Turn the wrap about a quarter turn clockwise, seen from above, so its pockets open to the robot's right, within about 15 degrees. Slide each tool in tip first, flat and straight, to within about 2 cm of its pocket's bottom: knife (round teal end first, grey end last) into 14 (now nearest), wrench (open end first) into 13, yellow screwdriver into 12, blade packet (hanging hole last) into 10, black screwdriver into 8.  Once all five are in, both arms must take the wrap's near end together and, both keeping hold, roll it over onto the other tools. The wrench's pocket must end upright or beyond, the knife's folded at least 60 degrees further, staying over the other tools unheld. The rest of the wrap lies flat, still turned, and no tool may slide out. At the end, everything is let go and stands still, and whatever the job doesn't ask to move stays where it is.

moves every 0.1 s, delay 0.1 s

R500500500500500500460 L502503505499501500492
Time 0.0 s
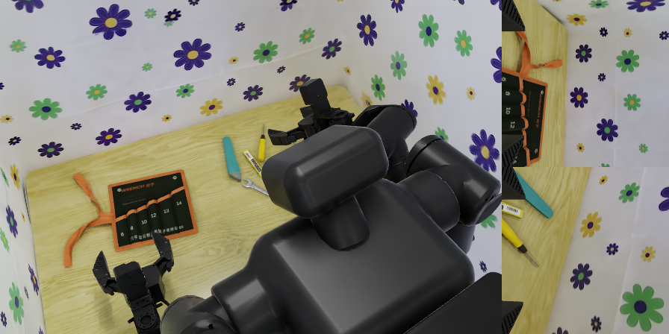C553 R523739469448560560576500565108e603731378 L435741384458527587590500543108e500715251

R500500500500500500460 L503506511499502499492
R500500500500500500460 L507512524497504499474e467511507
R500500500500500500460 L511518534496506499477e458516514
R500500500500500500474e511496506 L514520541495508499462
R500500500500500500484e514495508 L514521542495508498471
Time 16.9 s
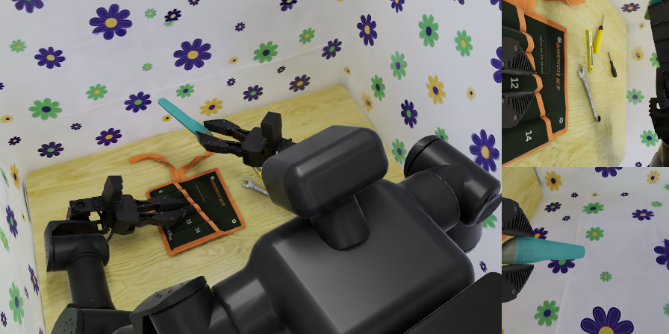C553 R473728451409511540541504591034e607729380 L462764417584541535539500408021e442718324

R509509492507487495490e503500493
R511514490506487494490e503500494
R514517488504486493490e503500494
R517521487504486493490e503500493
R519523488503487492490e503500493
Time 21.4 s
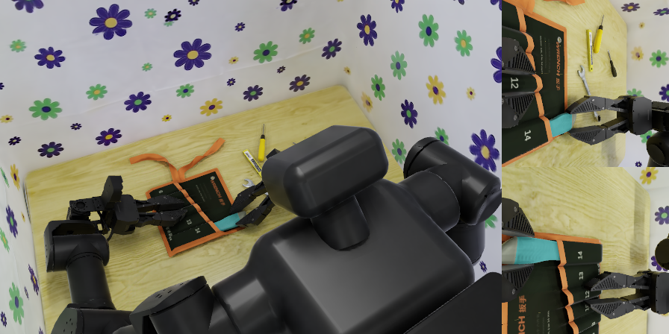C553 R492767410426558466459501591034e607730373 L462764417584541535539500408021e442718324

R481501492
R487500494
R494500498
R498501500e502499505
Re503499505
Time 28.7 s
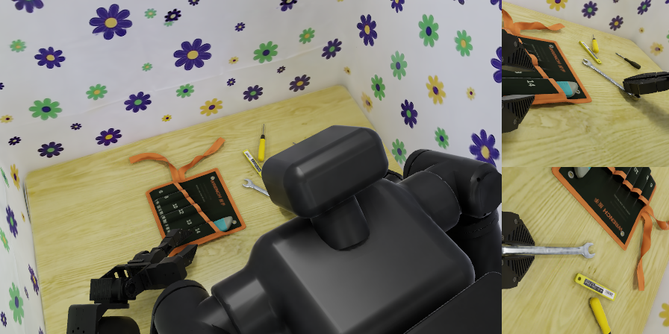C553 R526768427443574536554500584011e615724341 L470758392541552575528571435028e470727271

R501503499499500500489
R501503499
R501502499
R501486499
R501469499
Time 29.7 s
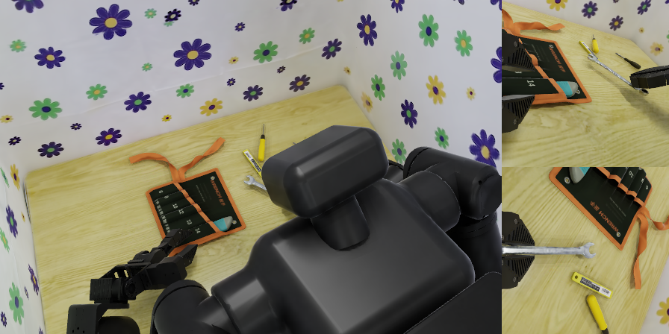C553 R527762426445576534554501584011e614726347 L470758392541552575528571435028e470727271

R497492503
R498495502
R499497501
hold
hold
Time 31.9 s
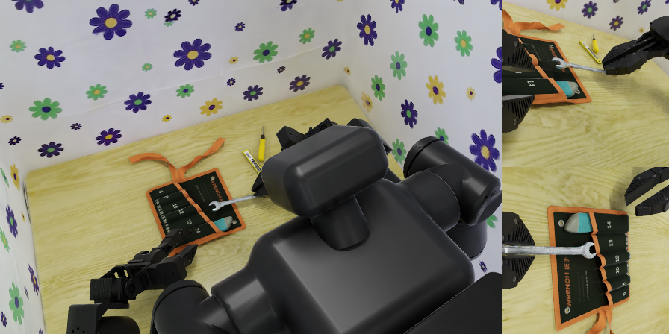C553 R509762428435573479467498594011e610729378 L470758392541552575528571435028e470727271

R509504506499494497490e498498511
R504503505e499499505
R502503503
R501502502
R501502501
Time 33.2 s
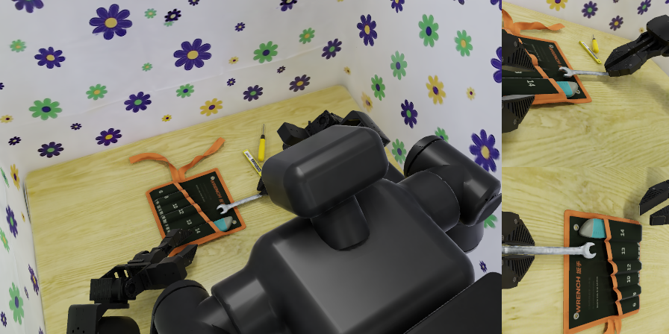C553 R511765430439575473460500592011e609728383 L470758392541552575528571435028e470727271

R487508493e502498505
R484504492e501498508
R485502492
R479500490
R475500489
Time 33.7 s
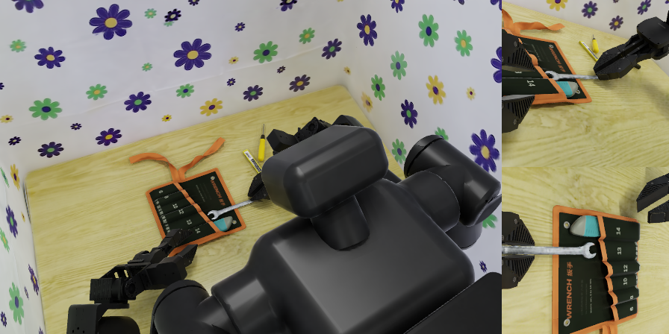C553 R504768427439575473460500592011e606728385 L470758392541552575528571435028e470727271

R472500487
R471499486
R470499486e485501506
R470500486e486500507
R472500487
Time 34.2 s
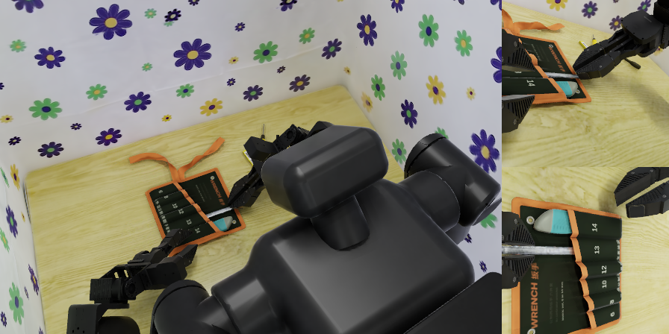C553 R491767421439575473460500592011e599730386 L470758392541552575528571435028e470727271

R472500487
R479500490
R486501492
R493501496e501498506
R497501498e504498506
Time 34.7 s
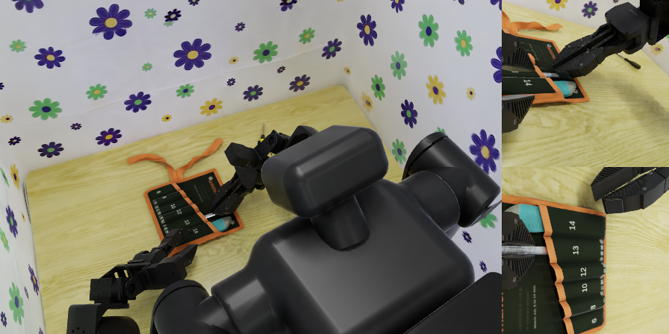C553 R481767417439574473460500592012e592730387 L470758392541552575528571435028e470727271

hold
hold
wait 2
R501500499500500501514
R500500499500500501508
R500500499500500500506
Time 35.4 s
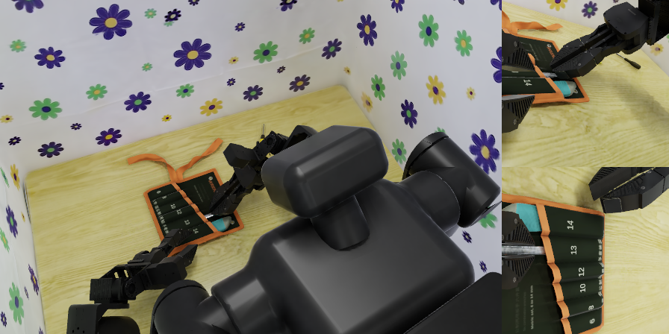C553 R481768417439575473460500592015e593730389 L470758392541552575528571435028e470727271

R499498500
R499498500
R499498500
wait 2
R501495500
R502491501
R507484505500503500500
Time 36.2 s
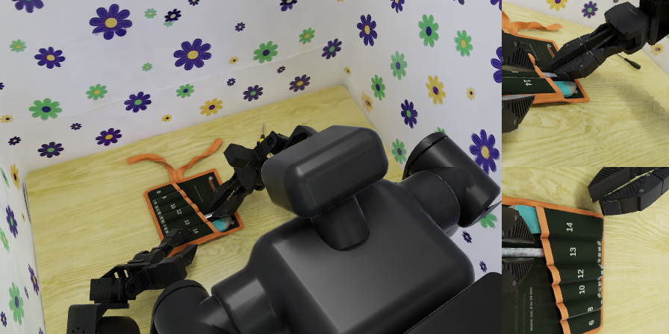C553 R481767416439574473459500591019e594730388 L470758392541552575528571435028e470727271

R512479509501505501500
R522483514501511502500e521499494
R530490518500517502500e527501483
R537495520500521502507
R538497521500522503507
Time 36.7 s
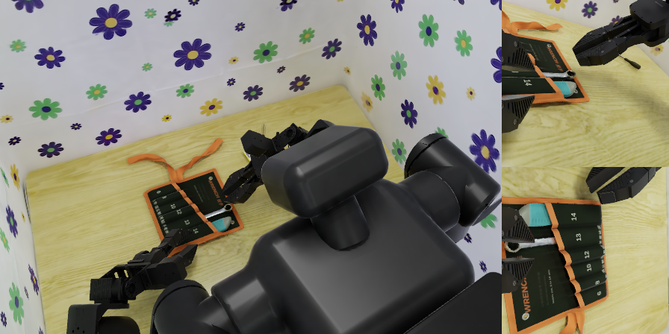C553 R491759423433573486477498597019e600730384 L470758392541552575528571435028e470727271

R540498521499522503508
R540498522499523503505
R538498521499522503506
R537499519499521503500e512497467
R528499515499516502500e512496480
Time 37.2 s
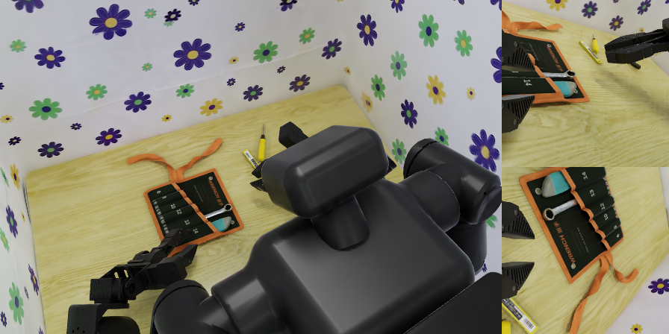C553 R508756435428568513516498599029e607731366 L470758392541552575528571435028e470727271

R520500508499510501500
R509500503500505500500
R503501500
hold
hold
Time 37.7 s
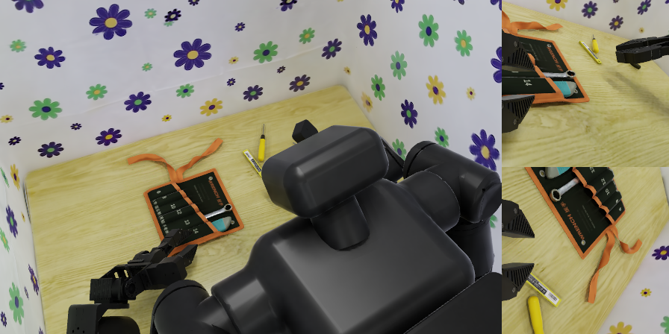C553 R515756438430567522529498596031e610730360 L470758392541552575528571435028e470727271

R505501504e501500499
R516502516500504501500e501499496
R533505531500509501500e501499492
R550510540499512501500e501499489
R562511542498514501500e501498487
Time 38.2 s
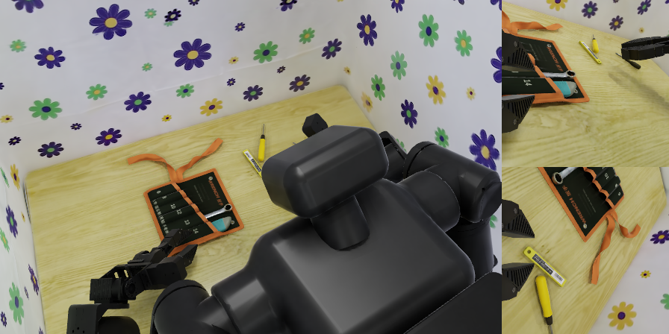C553 R525755449430565529537498593031e610729358 L470758392541552575528571435028e470727271

R571512540499515501500e502498486
R570510533499514501500e503497486
R561510522499512501500e502497488
R541507513499508500500e501498492
R519507504499504500500e501499496
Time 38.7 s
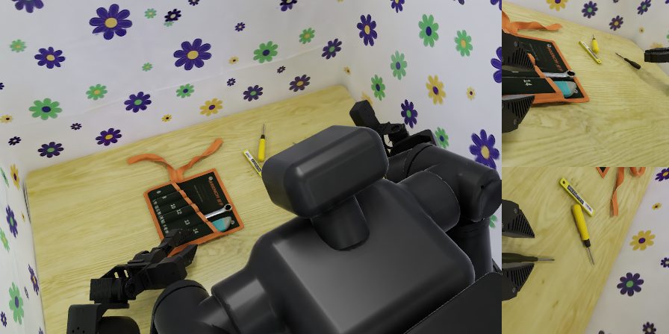C553 R552758463435564542554499584031e611728353 L470758392541552575528571435028e470727271

R505504501
R502505499
R502504499
R502504499
R502504499
R501504499
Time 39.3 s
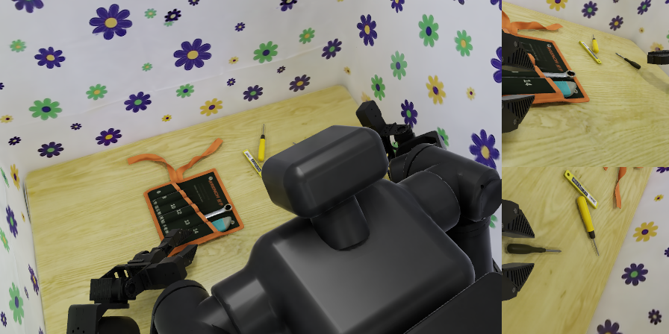C553 R554758464436564543555499583031e611728352 L470758392541552575528571435028e470727271

R501502499
hold
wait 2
R494514503500502500500
R488528506500504500500
R488526503e504499502
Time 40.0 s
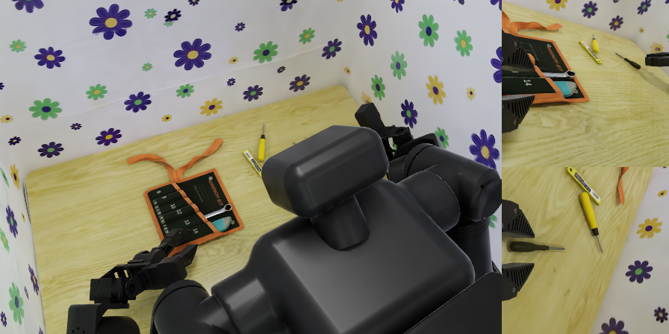C553 R554762464437564545558499582031e611728352 L470758392541552575528571435028e470727271

R494515501e516496505
R501507499500499499490
R500503498499499499490
R499500499500499499492
hold
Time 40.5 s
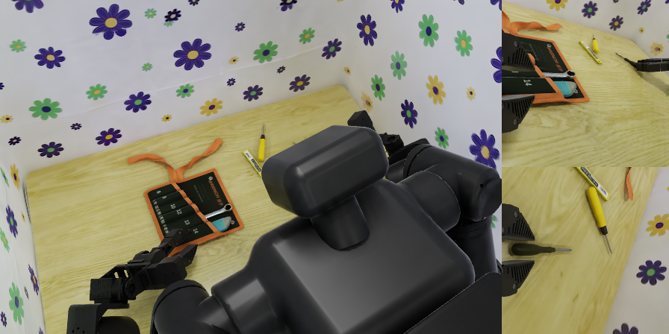C553 R552768465438564545559500581023e613728352 L470758392541552575528571435028e470727271

hold
hold
hold
R499499500500500500479
R500499500500500500479
R500499500500500500485
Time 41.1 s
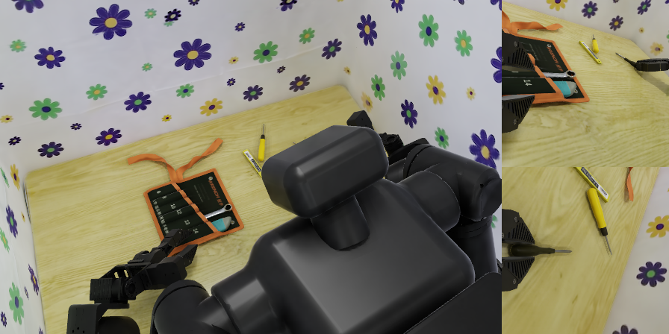C553 R552768465438564545558500581015e613728352 L470758392541552575528571435028e470727271

R500499501500500500486
R500499501500500500486
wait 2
R500483500
R500467500e519494513
R500472503e518494511
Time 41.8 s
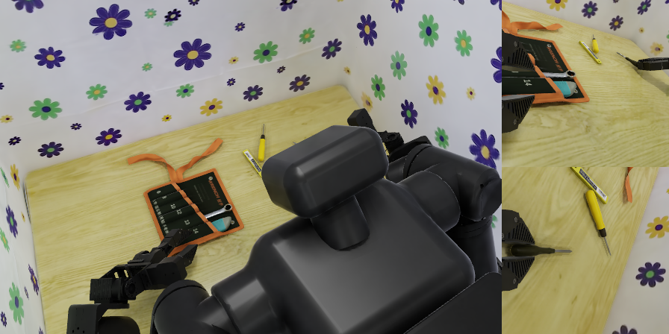C553 R552764464438565544558501581015e614727353 L470758392541552575528571435028e470727271

R501490501
R500501499
R500501499
hold
R493502499500498501490e497501501
R474503500500493504490e491505510
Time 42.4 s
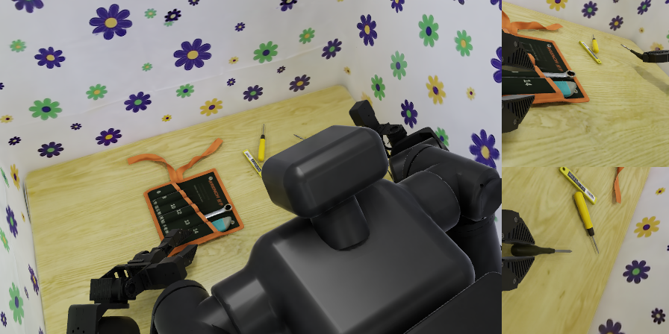C553 R551759465438564544558499582015e617727357 L470758392541552575528571435028e470727271

R450506500499486506490e481510522
R429506497499479507490e473512533
R413504491500472507490e466512541
R408503482501467504490e462509546
R411503475502465501490e460504549
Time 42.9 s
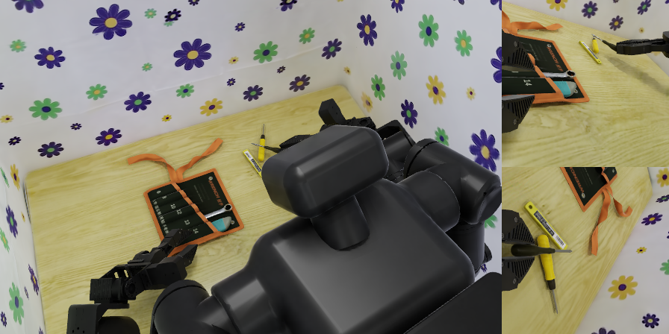C553 R521761461420558518525504597015e606730369 L470758392541552575528571435028e470727271

R421502470502464499490e461499548
R438504469503466496490e464495545
R456505473504470494490e469492538
R472506479503477494490e476492529
R485505489502487495490e485494518
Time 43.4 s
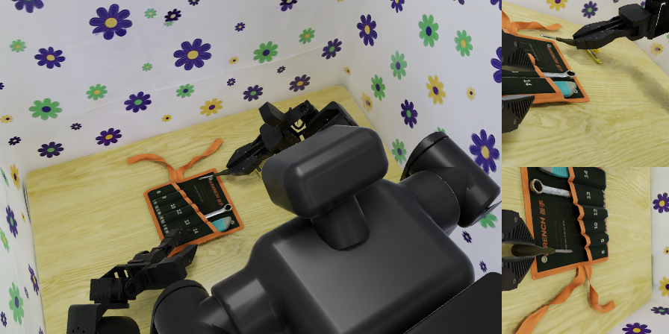C553 R490762445426562475468500595015e590730389 L470758392541552575528571435028e470727271

R494504497501495498490e493497508
R499503500
R501503500
R501502500
R501502500
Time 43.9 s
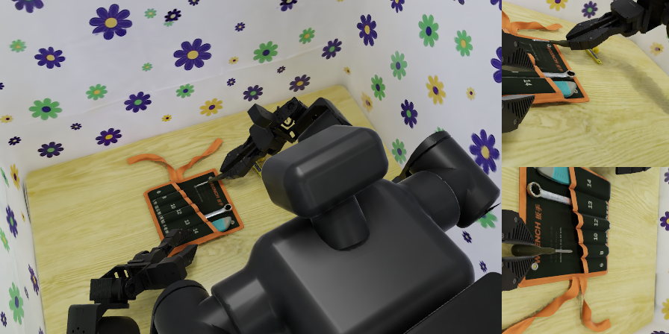C553 R487763443430564470460499592015e587728392 L470758392541552575528571435028e470727271

hold
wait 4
R498505499
R496509499499499500490
R492510497e506496511
R488508496e507495513
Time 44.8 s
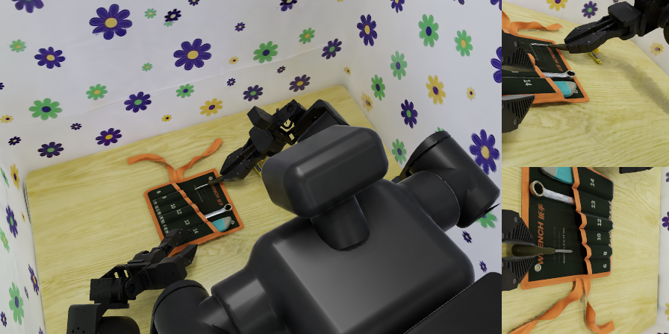C553 R485766442429563469460500592015e586728393 L470758392541552575528571435028e470727271

R488506495
R485502493
R481499492
R478499491e495496508
R474499489e494495511
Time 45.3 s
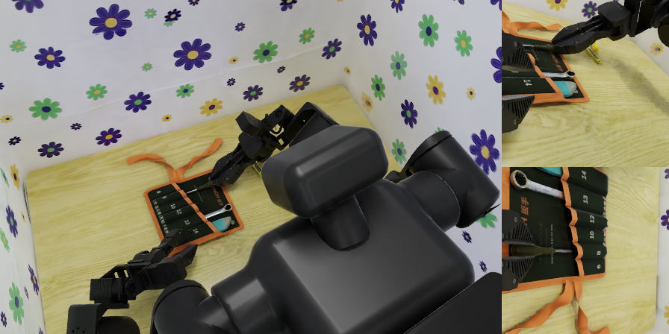C553 R478768439429564469460500592015e585727395 L470758392541552575528571435028e470727271

R474500489
R473500488
R474499488
R481499492e494495510
R487499494e500494513
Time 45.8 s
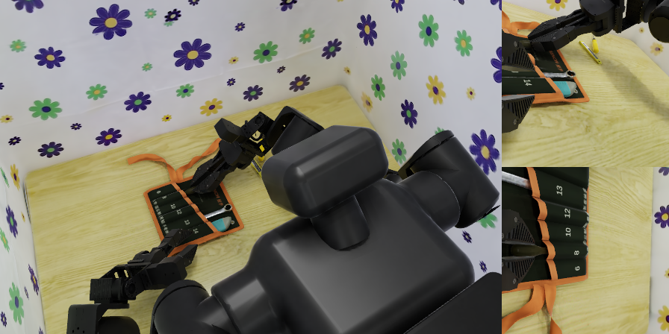C553 R466767434429563468460500591015e580726398 L470758392541552575528571435028e470727271

R496501500
R498500500
hold
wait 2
R500500500501500499514
R500500500501500499507
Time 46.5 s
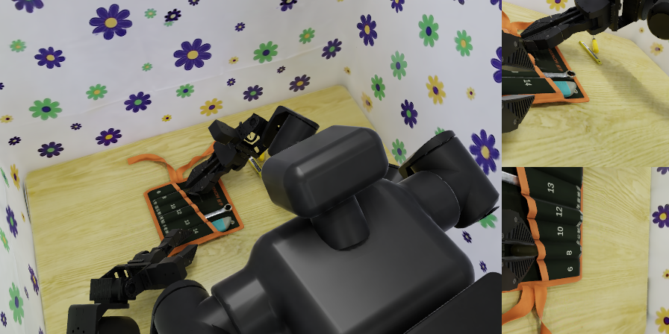C553 R464767433430564469459500591015e580725400 L470758392541552575528571435028e470727271

R500500500501499500505
hold
hold
hold
hold
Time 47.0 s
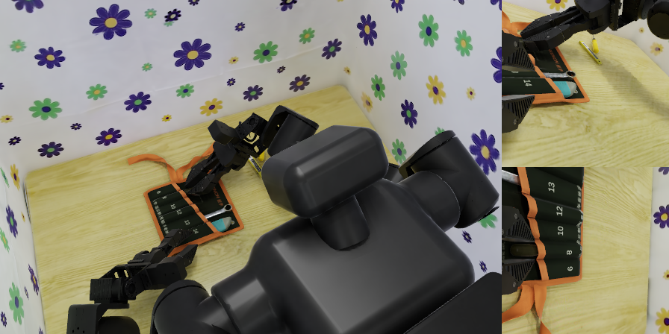C553 R464767433430564469459499591021e580725401 L470758392541552575528571435028e470727271

hold
R501496500
R502492501
R504485502500502500500
R505478504500504501500
R507480506501509503500e519502497
R509485507502514504500e523506490
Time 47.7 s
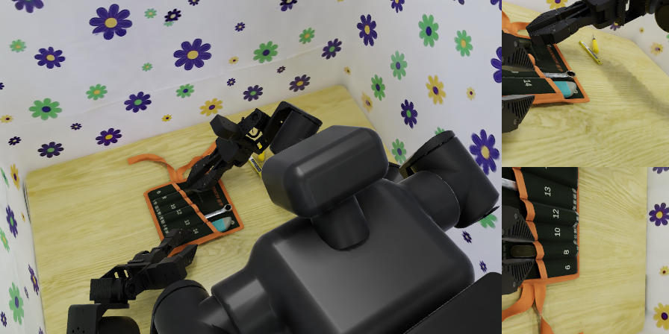C553 R466762434429564472463500593021e582725400 L470758392541552575528571435028e470727271

R512491505502516503500
R511492503501518504500
R511493505501520505506
R511494504501520505506
R512494504501520505506e512508468
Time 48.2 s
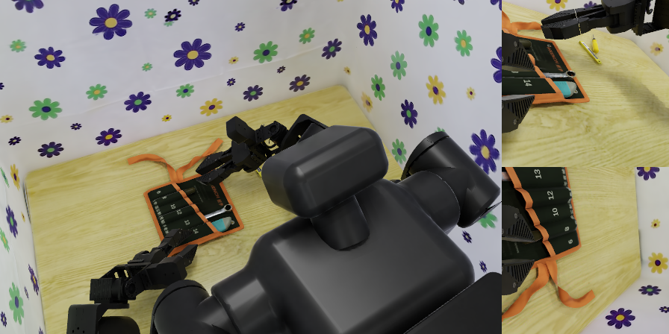C553 R471759439420560498494496600023e590730388 L470758392541552575528571435028e470727271

R512494504501520505500e512506470
R513495504501519504500
R511494503500518504500
R513494504501519504500
R516495505501519504500e507501470
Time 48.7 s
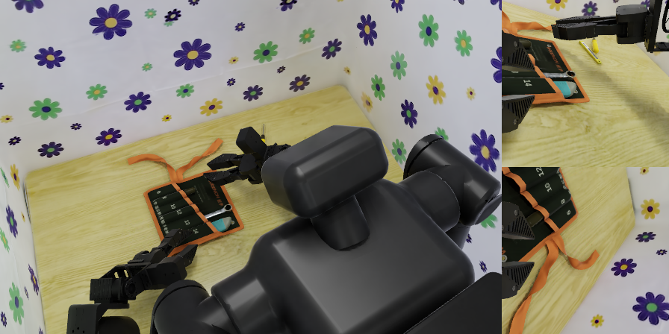C553 R478757443422554531533494594028e594733369 L470758392541552575528571435028e470727271

R522497503501519505500e514498471
R528498503501518504500
R535501500500519504500
R540501502501521505500
R527502501501513503500e518494482 Le499500500
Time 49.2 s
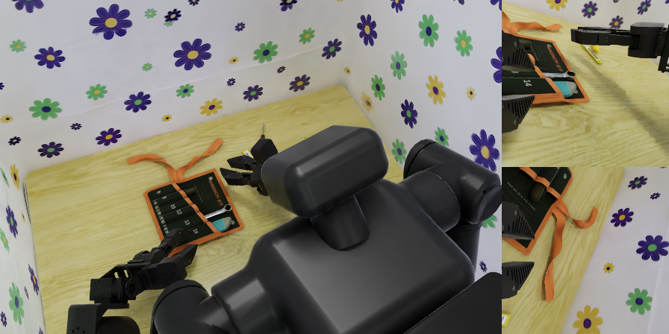C553 R490757445431548555560496580028e597732354 L470758392541552575528571435028e470727271

R528503500500512502500e521494489
R536498504502516503500
R525500500500511503500e513493485 Le499500500
R525502500500511502500e514493490
R517496504502508501500e512497499 Le499500500
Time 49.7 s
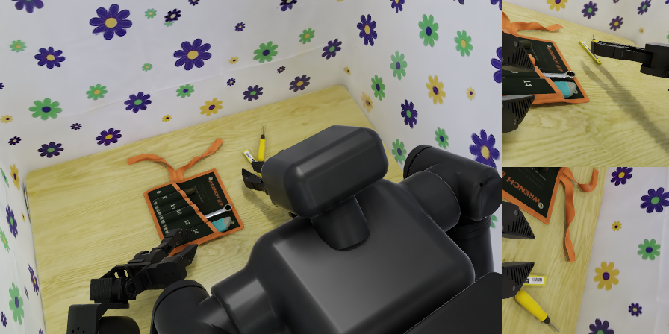C553 R504759445444545570577498563028e605728343 L470758392541552575528571435028e470727271

R521500500501510502500
R521498502501510503500
R520503500500509502500e512496498
R512502501500505500500e512499506
R503501500
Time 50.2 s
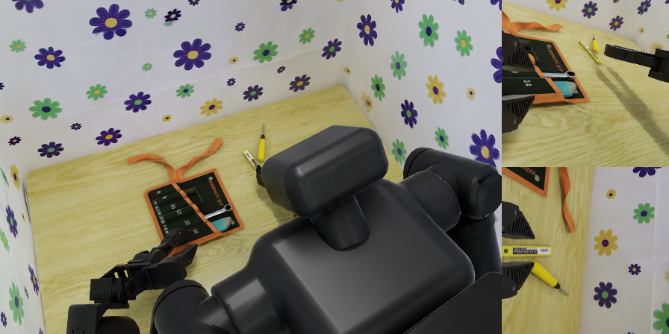C553 R514759446455542578586500550028e609726341 L470758392541552575528571435028e470727271

hold
R500498501
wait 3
R496513506
R493527511500499501500
R496529507e505505521
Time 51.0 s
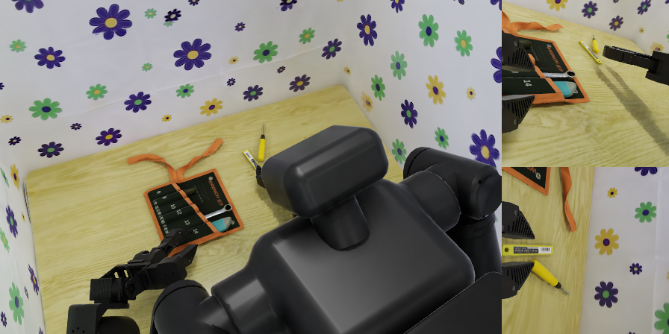C553 R512761447454542578586500551028e610726343 L470758392541552575528571435028e470727271

R501519503e511502522
R499508500501499499495
R499504499500500499495
R500502499
R500502500
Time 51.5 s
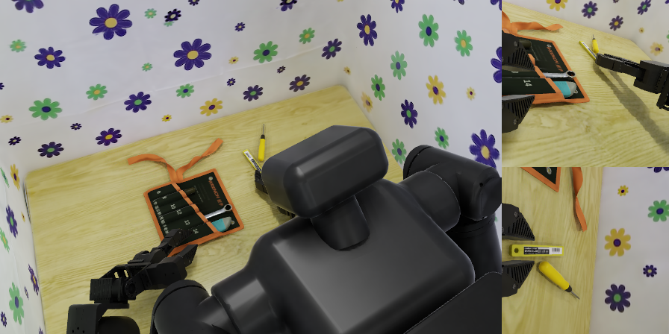C553 R512767449454542578586500551024e611727349 L470758392541552575528571435028e470727271

hold
hold
R501502499
R501502499500500500477
R500502499500500500477
R500501499500500500484
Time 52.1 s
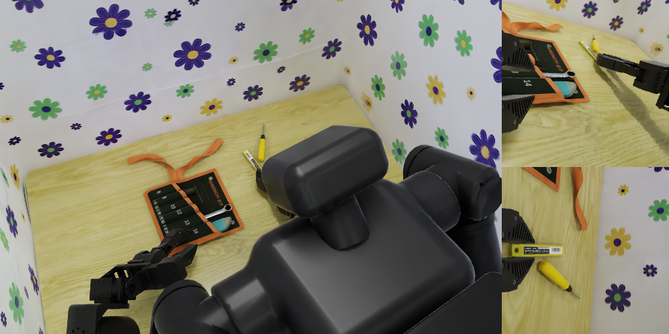C553 R512767449454542578586500551016e611727349 L470758392541552575528571435028e470727271

R500501499500500500486
R500501500500500500486
R500501500500499500486
hold
hold
R501476500e511499514
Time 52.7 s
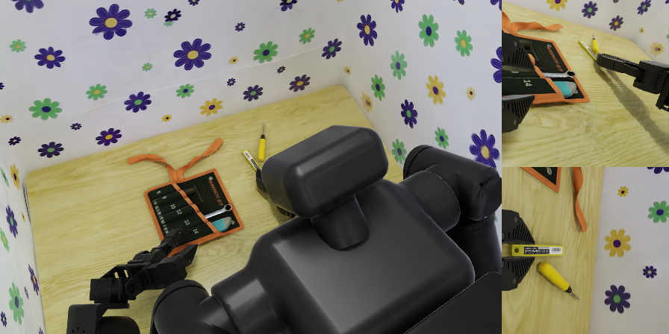C553 R512767449453542578586500551015e612727349 L470758392541552575528571435028e470727271

R501451500e513499519
R496454502
R495474503502500502490
R499494501
R497492501
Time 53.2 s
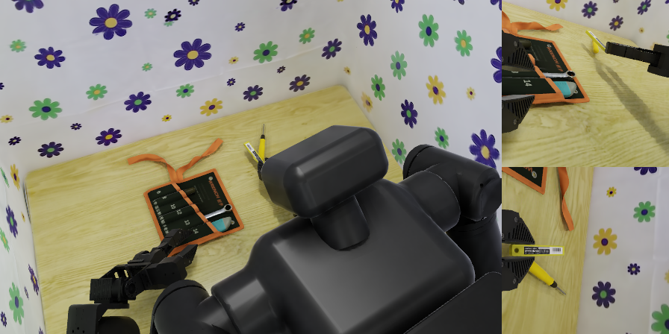C553 R513757448455544578586499551015e615727353 L470758392541552575528571435028e470727271

R497492501
R497492501
R498494501
R499497501
hold
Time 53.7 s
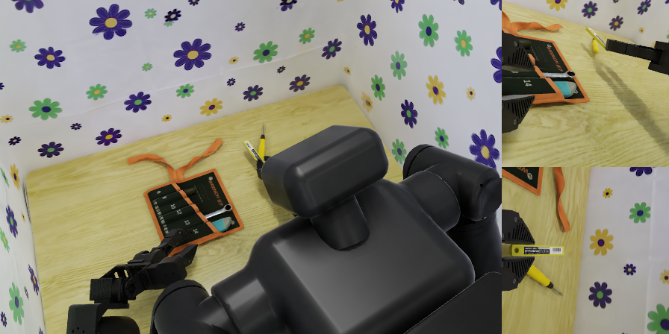C553 R512756449454543578586500551015e614727354 L470758392541552575528571435028e470727271

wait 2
R499499501e501500500
R496499502501498501490e500500502
R491500503501495501490e499501503
R488502506502494501490e498502506
R486504508502492501490e497503508
R482504509502490501490e496503510
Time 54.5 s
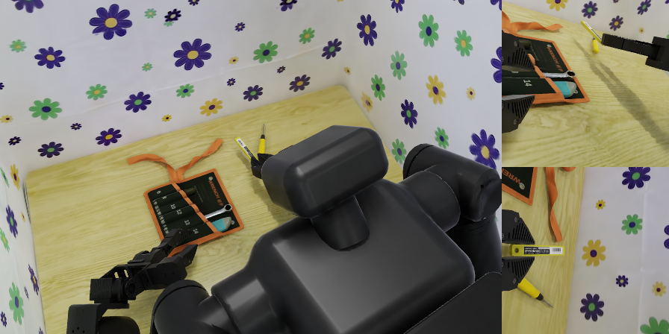C553 R506754450445539574581502559015e613728356 L470758392541552575528571435028e470727271

R481503510503489501490e495503512
R479502510504488501490e494504513
R478504509503486501490e494503514
R478504508503485501490e493504516
R479504507504484500490e493503516
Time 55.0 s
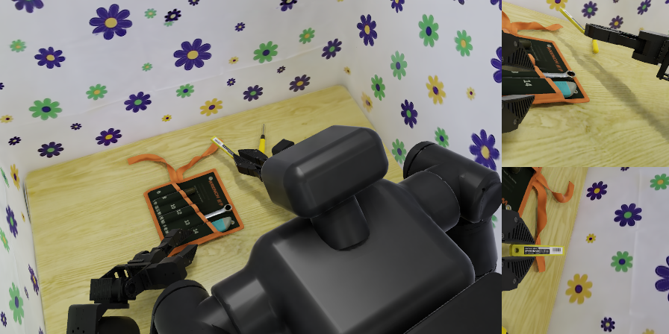C553 R493753452427533560563501577015e610730362 L470758392541552575528571435028e470727271

R480505505504483499490e492503517
R482505504503482499490e492503518
R485506502503482499490e491502519
R489507500503482498490e492502519
R492509498502481497490e491501519
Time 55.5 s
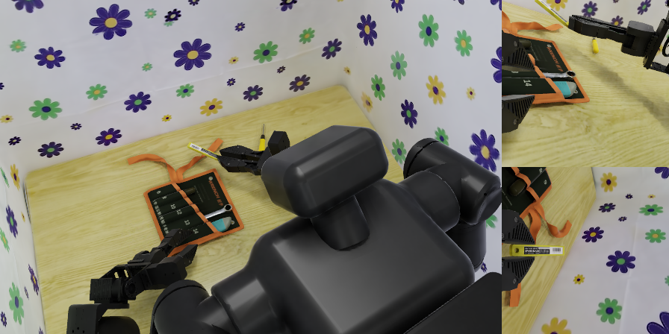C553 R483754451411530536536497593015e606731369 L470758392541552575528571435028e470727271

R495509497501481497490e491501519
R499510497501482496490e491500519
R503511495501482496490e492499518
R506511495500483496490e492499517
R510512495500484495490e492498517
